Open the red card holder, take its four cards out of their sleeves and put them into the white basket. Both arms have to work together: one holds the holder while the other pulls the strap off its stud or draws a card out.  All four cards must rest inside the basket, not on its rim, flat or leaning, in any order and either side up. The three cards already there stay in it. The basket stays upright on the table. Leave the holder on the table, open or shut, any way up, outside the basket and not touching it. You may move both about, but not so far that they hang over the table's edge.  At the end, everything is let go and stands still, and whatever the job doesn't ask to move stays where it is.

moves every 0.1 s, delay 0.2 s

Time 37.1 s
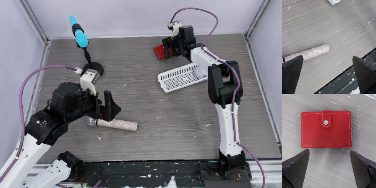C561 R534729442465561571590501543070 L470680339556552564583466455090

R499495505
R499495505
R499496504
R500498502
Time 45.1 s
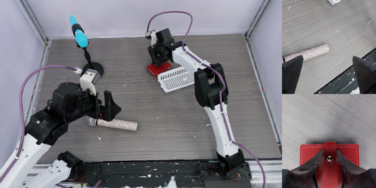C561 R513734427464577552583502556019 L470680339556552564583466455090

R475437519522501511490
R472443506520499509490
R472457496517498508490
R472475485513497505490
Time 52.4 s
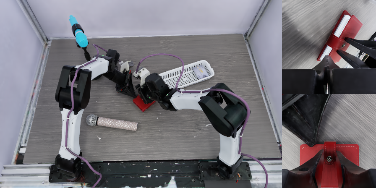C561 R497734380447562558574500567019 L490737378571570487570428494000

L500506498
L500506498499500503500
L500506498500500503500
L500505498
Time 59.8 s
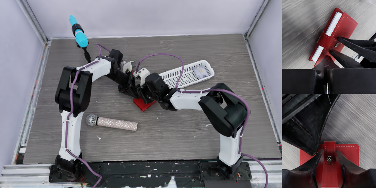C561 R497734380448563558574500567019 L493735376569571489571430493000

L495514499
L496512499
L497512499
L497512499
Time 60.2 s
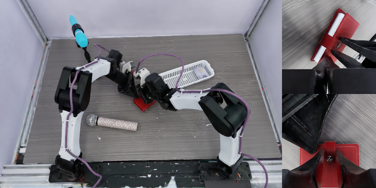C561 R497734380448563558574500567019 L492736377569571489571430493000

L497512499
L497511499
L497511499
L497510499
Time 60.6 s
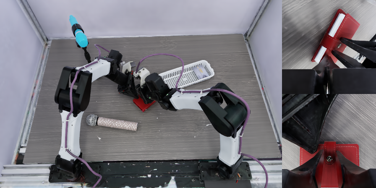C561 R497734380448563558574500567019 L492736377570571490571430493000

L497510499
L497510499
L497509499500501503500
L497509499500501504500
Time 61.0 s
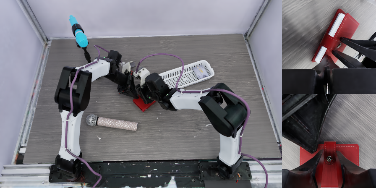C561 R497734380448563558574500567019 L492736377571569489569428493000

L497509499500500504500
L498508499500500504500
L498508499500500504500
L497508499500500504500
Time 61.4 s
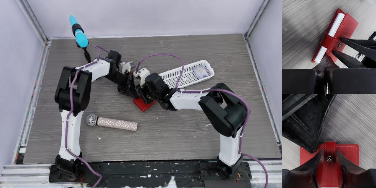C561 R497734380448563558574500567019 L492736377572569488568427492000

L497508500500500504500
L497508500500500504500
L497508499500500504500
L497508500500500504500
L497508500500500504500
L497508499500500504500
R499498501501500501490 L496510500500500504500
R498495502 L494513500500500505500
R496490504503500503490 L493515500500500506500
R494485507504500504490 L493517499500500506500
R491479509506500506490 L491521499500500508500
R489473512508500507490 L489525498500500510500
R486466514509500509490 L488528498501501511500
R484459517511500510490 L486531498501501512500
R483454519512500512490 L485532497501501513500
R481449521514500513490 L484534497501501514500
R481450520514500513490 L484534497501501514500
R481450520514500513490 L484534497500500514500
R481450520514500513490 L484534497500500513500
R481450520514500513490 L484534497500500514500
R484458517511500511490 L486530498500500512500
R487465515510500509490 L488527498500500511500
R489470513508500508490 L489525498500500510500
R489474511507500507490 L490523498500500509500
R490477510506500506490 L490522498500500509500
R490477509506500506490 L491522498500500509500
R492480509506500505490 L492520499500500508500
R493483508505500505490 L493518499500500507500
R494485507504500504490 L493516499500500506500
R495488505504500503490 L494513499500500506500
R495489504503500503490 L495512499500500505500
R495489505503500503490 L495512499500500505500
R496489505503500503490 L495513499500500505500
R496489505503500503490 L495513499500500505500
R495489505503500503490 L495513499500500505500
R495489505503500503490 L495512499500500505500
R495489505503500503490 L495513499500500505500
R496490505503500503490 L495513499500500505500
R496490505503500503490 L495513499500500505500
R495490504503500503490 L495512499500500505500
R495490504503500503490 L495513499500500505500
R496490504503500503490 L495512499500500505500
R496490505503500503490 L495512499500500505500
R496491505503500502490 L495513499500500505500
R496491504503500502490 L495513499500500505500
R496491504503500502490 L495513499500500505500
R496491504503500502490 L495512499500500505500
R497492504503500502490 L495513499500500505500
R497492505502500502490 L495513499500500505500
R497492505502500502490 L495513499500500505500
R497492504502500502490 L495513499500500505500
R496492503502500502490 L495513499500500505500
R496492503502500502490 L495513499500500506500
R497493504502500502490 L495513499500500506500
R497493504502500502490 L495513499500500506500
R497493504502500502490 L495513499500500506500
R496493503 L495513499500500506500
R496493503 L495513499500500506500
R497493503 L494513500500500506500
R497493503 L494513500500500506500
R497493503 L494513500500500506500
R497494503 L495513499500500506500
R497494503 L495513499500500506500
R497494503 L495513499500500506500
R497494503 L495513499500500506500
R497494503 L495513499500500506500
R497494503 L494513500500500506500
R497494503 L494513500500500506500
R497494503 L494513500500500506500
R497495503 L495513499500500506500
R497495503 L495513499500500506500
R497495503 L495513499500500506500
R498495503 L494513499500500506500
R496491504503500503490 L493515499500500506500
R494486506504500504490 L492517499500500506500
R490477510505500505490 L490522499500500508500
R487467515506500506490 L488527498500500510500
R484460517506501507490 L487530498501501512500
R481455519507501508490 L485534497500501513500
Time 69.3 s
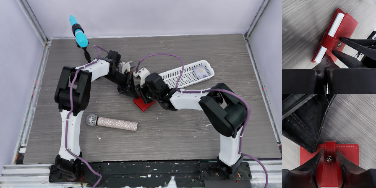C561 R497734380448563558574499568019 L492736377573567488567426493000

R478451521507501508490 L483536497500500515500
R478449523506501508490 L482538496500500516500
R480454521505501507490 L482539496500500516500
R488472513500501503488 L482537496500500516500
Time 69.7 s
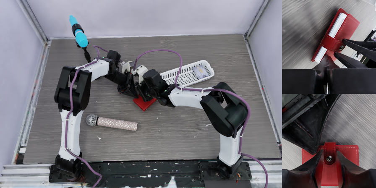C561 R495730382449564557574498568016 L492736377574567489566426492000

R512537486484500487500 L482535496500500516500
R523595474473500476500 L482535495500500516500
R500500500500500500500 L500500500500500500500
R500500500
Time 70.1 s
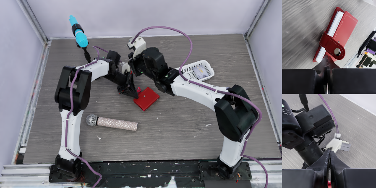C561 R484690395436531571574499567000 L492736377574567489566425492000

R500503500
R504530495492500493500 L500502500
R505568493484500486500 L500502500
R505595494479499480500 L500502500
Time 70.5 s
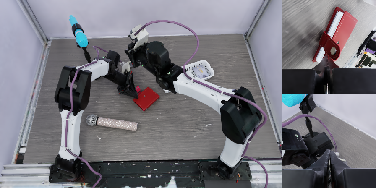C561 R482670396434510574574500567000 L492736377574566489566425492000

R505604493477499479500 L499502500
R505604493477499479500 L499502500
R505603493477500479500 L499502501
R505598493478500479500 L499502501
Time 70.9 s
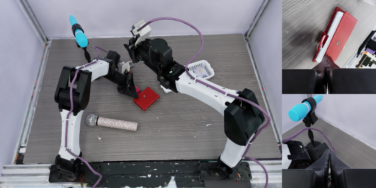C561 R482665396433505574574500567000 L492736377574566489566425492000

R506581493481500482500 L499502501
R507555492485500486500 L499502500
R507528493491500492500 L499502501
R505511495495500495500 L499502501
